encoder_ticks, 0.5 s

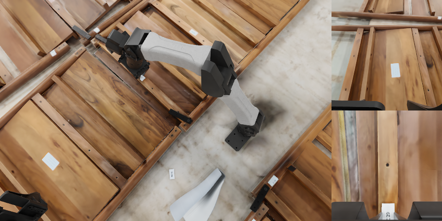R joints 18 136 124 -61 7 18, 472 -184 57, 32 -2 -95, -3 -100 1, 18. L joints 1 71 71 -40 -1 -1, 338 336 229, 77 2 -64, 3 -100 0, 73. Camera 146 -1 753, 20 -20 -96, -73 -69 -1
2251,3592,3455,1357,2124,2258,18,2057,2857,2855,1597,2039,2040,73

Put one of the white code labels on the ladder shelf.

2252,3586,3402,1413,2125,2259,11,2057,2857,2855,1597,2039,2040,73
